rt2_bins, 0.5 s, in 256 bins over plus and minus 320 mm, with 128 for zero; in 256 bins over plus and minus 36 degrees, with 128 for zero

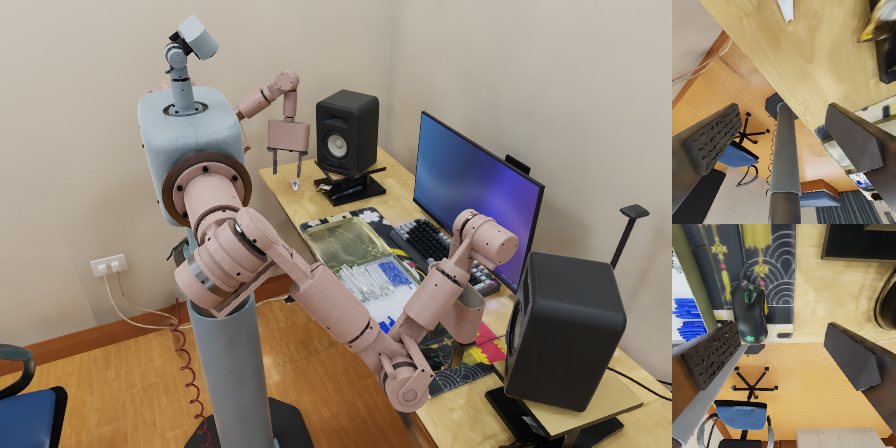R 418 -419 134, -2 -1 -100, 1 -100 1, 82. L 348 512 120, -17 -21 -96, 82 -56 -2, 82. Camera -72 -994 953, 31 76 -56, 93 -38 0

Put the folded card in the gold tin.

0 128 128 128 128 128 128 1 151 165 109 168 95 227 4
